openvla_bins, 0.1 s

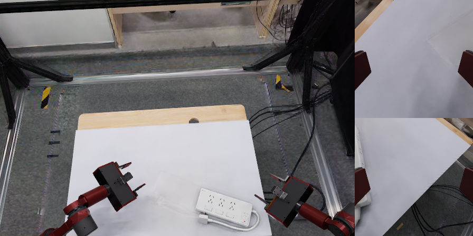R 335 262 1097, -49 -24 84, 63 -76 15, 92. L -164 222 1116, 52 -16 84, 57 80 -20, 91. Camera 1203, -1 -46 -89

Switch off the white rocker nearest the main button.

118 135 125 121 124 115 252 150 133 125 122 131 151 253
